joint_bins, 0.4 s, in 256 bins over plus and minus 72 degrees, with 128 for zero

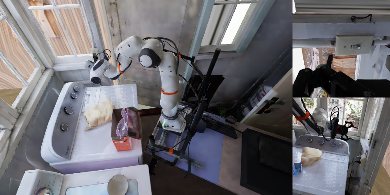R joints -2 15 9 -114 -107 118 40, 724 -102 318, 63 -77 -14, -9 11 -99, 88. Camera -124 664 1041, 29 -58 -76, -90 -44 0

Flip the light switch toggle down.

128 128 127 128 128 128 128 255
